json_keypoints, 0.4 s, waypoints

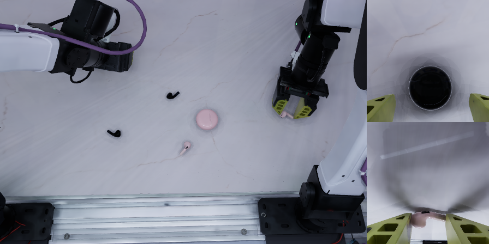R 228 -296 14, -41 18 -90, -31 -95 -5, 32. L 377 112 42, 56 -12 -82, -21 -98 0, 69. Camera -98 -51 706, 41 -1 -91, -2 -100 0
{"right": {"points": [276.6, -317.0, 121.5, 235.6, -271.0, 15.2, 219.7, -320.5, 12.7]}, "left": {"points": [309.6, 126.4, 140.3, 367.9, 68.4, 42.1, 386.9, 155.8, 42.5]}}

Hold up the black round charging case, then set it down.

{"right": {"points": [282.6, -318.8, 158.6, 260.5, -265.3, 50.7, 259.1, -311.9, 38.6]}, "left": {"points": [320.9, 126.4, 112.9, 379.2, 67.0, 15.4, 399.1, 155.2, 15.4]}}
